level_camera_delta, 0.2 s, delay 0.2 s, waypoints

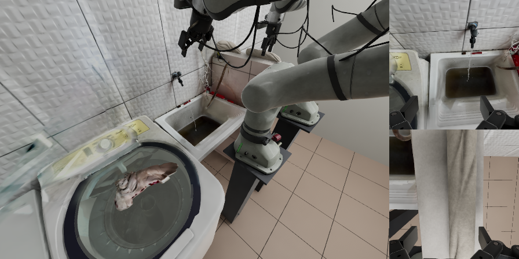R 456 347 1036, 0 100 0, 70 0 71, 88. L -20 211 684, -30 88 38, 76 -2 64, 88. Camera 700, -3 70 71, 100 4 0

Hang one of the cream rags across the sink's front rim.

R500518500501500501500
